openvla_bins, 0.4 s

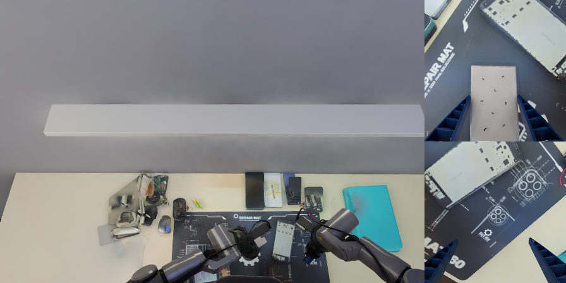R 380 398 1245, 2 49 87, 72 -61 33, 101. L 159 393 1322, 45 19 88, 52 74 -42, 63. Camera 1362, -2 -49 -87

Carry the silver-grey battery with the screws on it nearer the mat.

128 128 128 128 128 128 255 128 127 126 128 128 128 191
